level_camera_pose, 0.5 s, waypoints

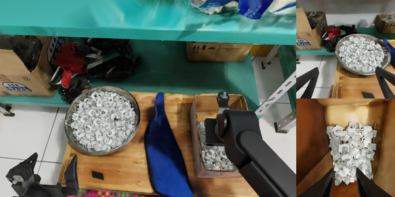R 177 624 190, -4 99 10, 100 5 -5, 38. L -251 545 117, 5 38 93, 100 1 -6, 99. Camera 711, -3 89 46, 100 3 0
R544656298496599510600505495038 L437636279505538593600501494099

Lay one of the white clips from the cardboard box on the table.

R544666299496599511600505495038
